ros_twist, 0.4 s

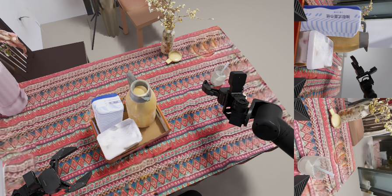R 543 -437 154, 79 -26 -55, -32 -95 -1, 107. L 431 197 133, 29 -94 -17, -96 -29 0, 107. Camera 222 31 925, 41 -16 -90, -37 -93 0

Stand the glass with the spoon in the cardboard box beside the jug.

right_twist: {linear: {x: -0.012, y: -0.125, z: -0.022}, angular: {x: 0.02, y: 0.04, z: -0.12}}
right_gripper: {position: 0.107}
left_twist: {linear: {x: -0.006, y: 0.005, z: 0.002}, angular: {x: 0.03, y: 0.02, z: 0.01}}
left_gripper: {position: 0.108}
